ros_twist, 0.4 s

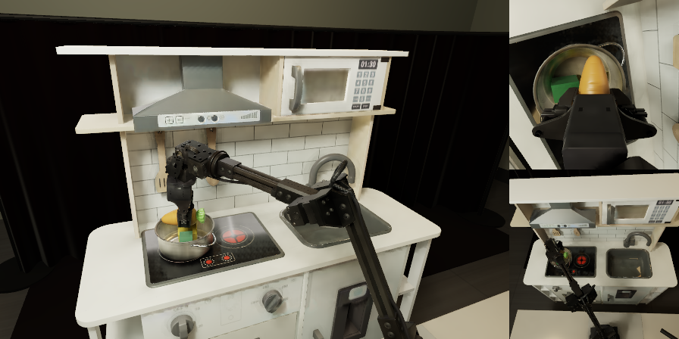R 393 208 78, 27 1 -96, 92 -30 26, 37. Camera -183 323 416, 84 -40 -38, -42 -91 2

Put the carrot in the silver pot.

twist: {linear: {x: -0.002, y: 0.000, z: -0.016}, angular: {x: -0.02, y: 0.02, z: 0.02}}
gripper: {position: 0.049}
